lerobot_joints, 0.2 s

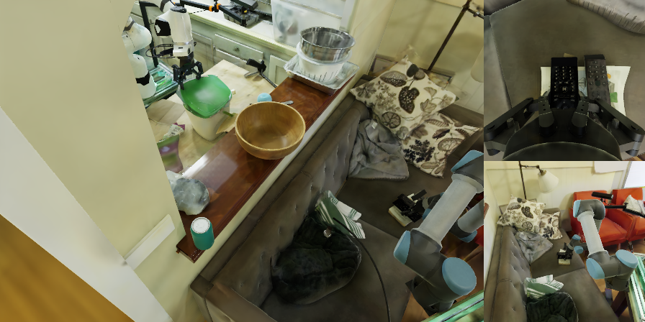R joints -247 -25 111 -177 -67 -76, 413 -385 154, 36 13 -92, 17 -98 -7, 50. Camera -43 844 1726, 58 -24 -78, -38 -92 0
{"j1.pos": -246.7, "j2.pos": -25.4, "j3.pos": 111.2, "j4.pos": -177.2, "j5.pos": -67.5, "j6.pos": -75.7, "grip.pos": 59}

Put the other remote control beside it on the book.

{"j1.pos": -246.7, "j2.pos": -24.3, "j3.pos": 110.5, "j4.pos": -177.6, "j5.pos": -67.4, "j6.pos": -75.7, "grip.pos": 12}
